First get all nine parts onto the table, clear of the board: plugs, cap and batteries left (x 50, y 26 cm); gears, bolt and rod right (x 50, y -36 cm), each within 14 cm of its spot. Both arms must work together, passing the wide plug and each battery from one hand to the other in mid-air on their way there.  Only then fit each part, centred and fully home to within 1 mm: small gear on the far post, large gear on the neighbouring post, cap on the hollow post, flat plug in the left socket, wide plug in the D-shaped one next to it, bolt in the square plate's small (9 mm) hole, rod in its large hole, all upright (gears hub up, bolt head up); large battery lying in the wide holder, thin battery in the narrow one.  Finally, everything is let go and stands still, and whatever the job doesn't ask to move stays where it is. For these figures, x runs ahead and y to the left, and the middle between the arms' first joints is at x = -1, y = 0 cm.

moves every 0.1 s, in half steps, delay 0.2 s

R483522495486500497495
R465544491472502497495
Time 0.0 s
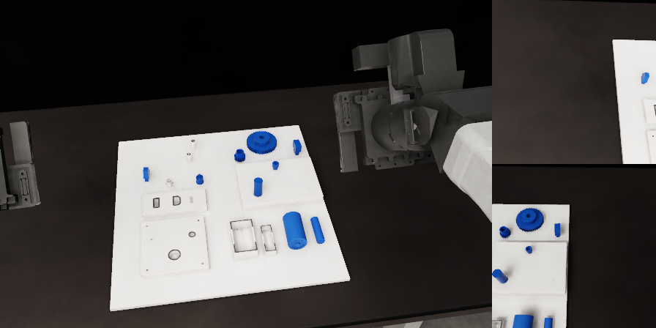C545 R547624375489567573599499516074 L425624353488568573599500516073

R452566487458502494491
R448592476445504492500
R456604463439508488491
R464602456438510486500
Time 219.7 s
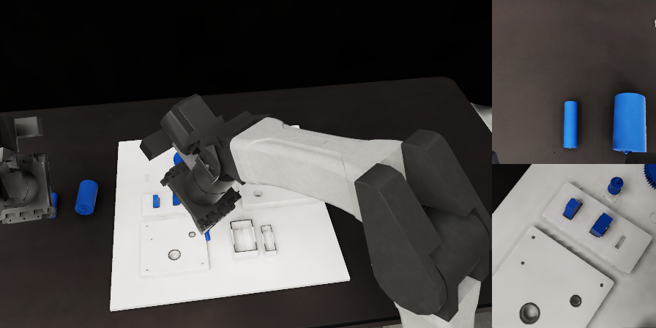C545 R486659371466587535573500569010 L418662378486573567598502519026

R474498540
R487500526
R497506514
R502512509
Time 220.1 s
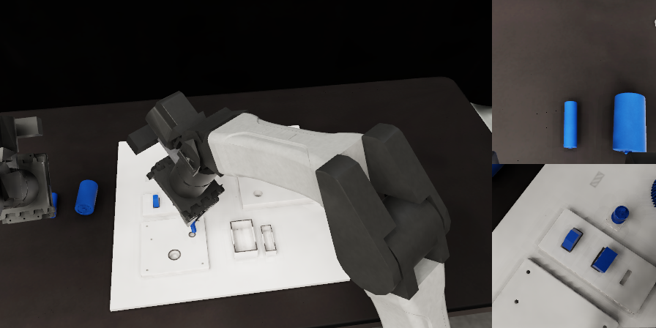C545 R479663378466587536573500569010 L418662378486573567598502519026

R502516509
R502518509
R500514508
R503516507
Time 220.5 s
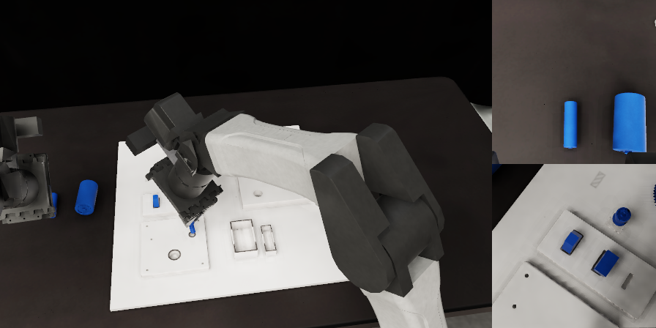C545 R478665379466587535573500569010 L418662378486573567598502519026

R506520503
R508522501
R508522501
R507518503
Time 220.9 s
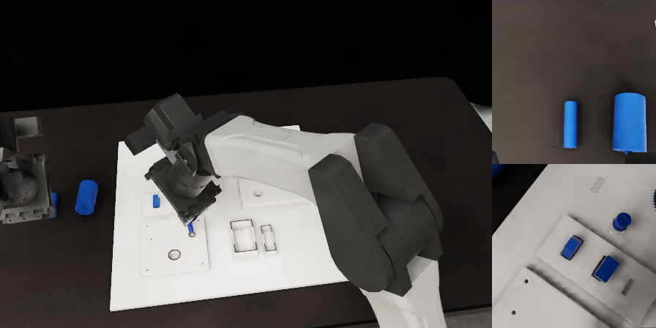C545 R478665379465586536573500569010 L418662378486573567598502519026

R507514503
R507512503
R508512501
R506512499
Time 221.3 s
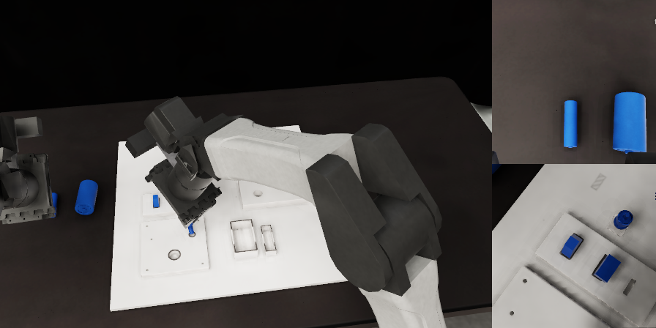C545 R478666379465587536573500569010 L418662378486573567598502519026

R504508499
R504504501
hold
hold
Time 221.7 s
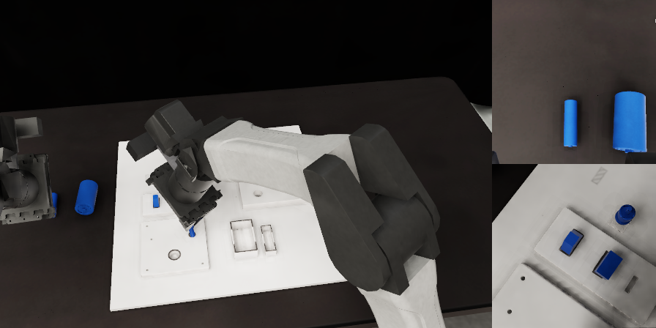C545 R478668379466587536573500569010 L418662378486573567598502519026

R500502500
R498506500
R498506500
R498506502
R498506502
R496506501
R496506499502500502490
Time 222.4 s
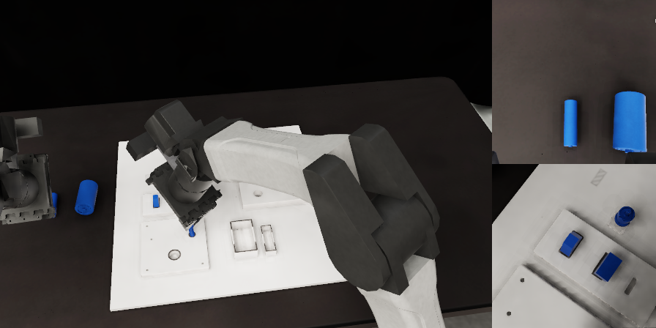C545 R478668379466587536573500569010 L418662378486573567598502519026

R498502498505498507490
R499502496508498510490
R499500496512498512490
R499500496512498512490
